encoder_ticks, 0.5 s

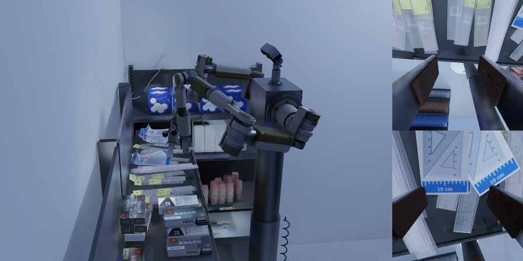R joints 10 106 -62 -93 -95 -94, 503 41 58, 20 -10 -97, -17 -98 7, 76. L joints -23 58 -93 -115 101 -68, 451 243 153, -7 -3 -100, 8 -100 2, 50. Camera 566 1774 793, -10 -93 -34, -99 11 0
2158,3252,1346,986,964,981,76,1786,2706,993,743,3202,1272,50

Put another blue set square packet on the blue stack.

2120,3295,1461,982,987,913,76,1789,2708,992,744,3200,1273,49
